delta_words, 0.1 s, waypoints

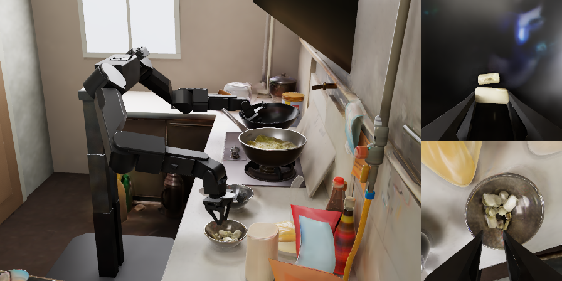R 38 765 1312, 16 98 -9, -49 0 -87, 35. L 260 750 2260, 53 84 12, 23 0 -97, 52. Camera 830, 0 34 94, 100 0 0

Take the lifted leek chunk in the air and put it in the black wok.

R down 1 tipaway 1 close 1 L right 2 down 5 tipaway 0 open 17
